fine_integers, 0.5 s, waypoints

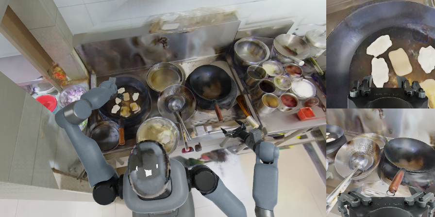R 309 -465 294, 77 28 -58, 36 -93 4, 103. L 661 246 166, 34 2 -94, -19 -98 -9, 56. Camera -86 -47 1329, 47 -3 -88, -10 -99 -2
30942,-46456,29439,-26238,-5216,-13725,10320,66127,24643,16571,-30196,3207,-5328,5621

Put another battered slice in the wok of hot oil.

30942,-46456,29439,-26238,-5216,-13725,10320,56048,15864,23255,-30255,6721,-5076,6810
